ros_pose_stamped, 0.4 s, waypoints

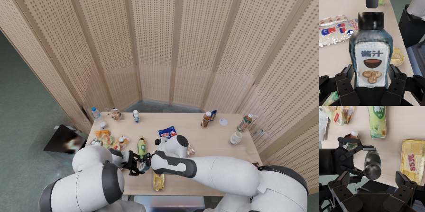R 281 125 214, -1 50 -86, 2 -86 -50, 85. L 282 183 122, 1 -77 -64, -100 -2 1, 63. Camera -62 63 1157, 65 2 -76, 2 -100 0
right_pose: {position: {x: 0.2812, y: 0.1247, z: 0.2144}, orientation: {x: -0.965, y: -0.014, z: 0.004, w: 0.261}}
right_gripper: {position: 0.0848}
left_pose: {position: {x: 0.2822, y: 0.1826, z: 0.1223}, orientation: {x: 0.648, y: -0.634, z: 0.298, w: 0.299}}
left_gripper: {position: 0.0631}

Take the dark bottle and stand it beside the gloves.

right_pose: {position: {x: 0.2830, y: 0.1371, z: 0.1981}, orientation: {x: -0.965, y: -0.013, z: 0.004, w: 0.261}}
left_pose: {position: {x: 0.2824, y: 0.1827, z: 0.1223}, orientation: {x: 0.648, y: -0.634, z: 0.298, w: 0.298}}
left_gripper: {position: 0.0247}
